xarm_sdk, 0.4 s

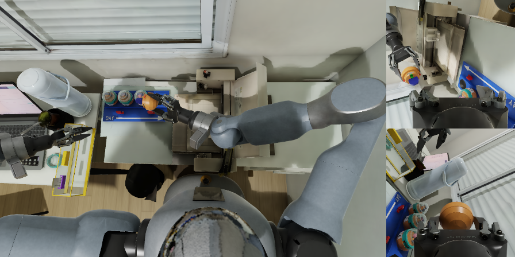R 412 199 261, 43 89 -15, 45 -6 89, 64. L 307 426 233, 37 -77 -51, -12 50 -85, 80. Camera 145 9 1002, 22 5 -97, 1 -100 -5
right.set_servo_cartesian([411.7, 199.3, 261.5, 99.7, -25.2, 150.3])
right.set_gripper_position(526)
left.set_servo_cartesian([306.5, 426.2, 232.9, -120.9, 5.2, -157.4])
left.set_gripper_position(660)

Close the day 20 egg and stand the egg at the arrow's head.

right.set_servo_cartesian([411.5, 199.4, 261.4, 99.7, -25.2, 150.2])
right.set_gripper_position(190)
left.set_servo_cartesian([285.8, 471.3, 233.5, -127.6, 9.6, -159.8])
left.set_gripper_position(659)
